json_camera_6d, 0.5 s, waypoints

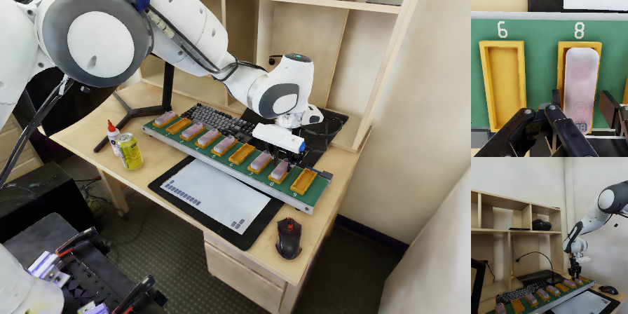R 151 27 844, 1 77 64, -81 -37 45, 46. Camera 632, -1 -77 -64
{"arm": {"position": [0.151, 0.027, 0.844], "rotation": [-0.588, 0.524, -0.617, -0.809, -0.372, 0.455], "gripper": 0.046}}

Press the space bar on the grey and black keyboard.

{"arm": {"position": [0.127, -0.019, 0.833], "rotation": [-0.587, 0.565, -0.580, -0.808, -0.372, 0.457], "gripper": 0.046}}
